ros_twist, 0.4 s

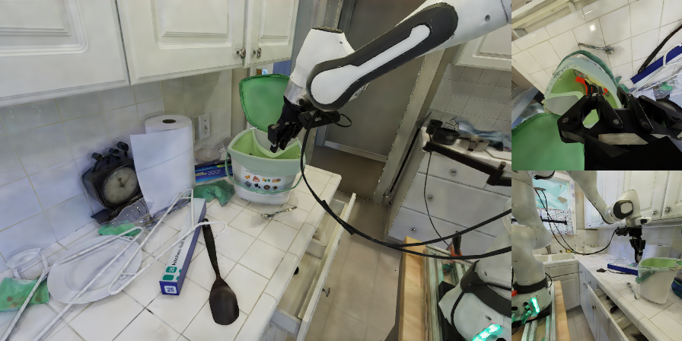R 585 -103 261, 27 -8 -96, 33 94 1, 37. Camera 313 559 586, 40 -77 -50, -86 -50 7

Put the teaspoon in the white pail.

twist: {linear: {x: -0.001, y: 0.061, z: -0.010}, angular: {x: 0.00, y: -0.08, z: -0.67}}
gripper: {position: 0.041}
